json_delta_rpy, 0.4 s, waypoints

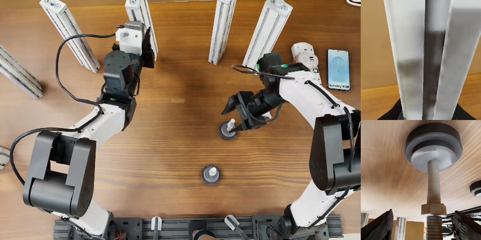R 290 -99 81, -18 62 -76, -95 -31 -3, 53. L 506 134 220, 97 -22 -12, -22 -98 1, 30. Camera 28 32 911, 31 1 -95, -2 -100 -2

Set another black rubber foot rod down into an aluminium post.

{"right": {"position": {"x": -9.8, "y": 1.8, "z": -6.7}, "rotation": {"roll": 0.1, "pitch": 2.9, "yaw": -1.4}, "grip": 0.55}, "left": {"position": {"x": -3.6, "y": -0.1, "z": -35.2}, "rotation": {"roll": 0.9, "pitch": 3.4, "yaw": -0.3}, "grip": 0.15}}
